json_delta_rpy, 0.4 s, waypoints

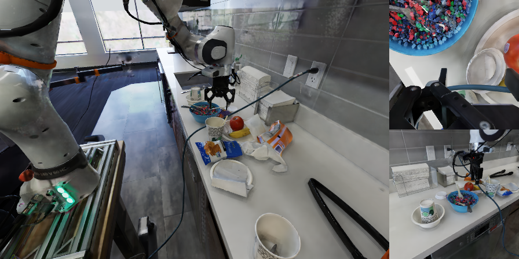R 586 259 120, -3 1 -100, 91 -41 -3, 74. Camera 315 -445 496, 17 81 -55, 97 -23 -3

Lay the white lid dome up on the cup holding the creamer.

{"arm": {"position": {"x": -14.4, "y": -24.4, "z": -36.4}, "rotation": {"roll": -4.1, "pitch": -1.2, "yaw": 3.5}, "grip": 0.44}}
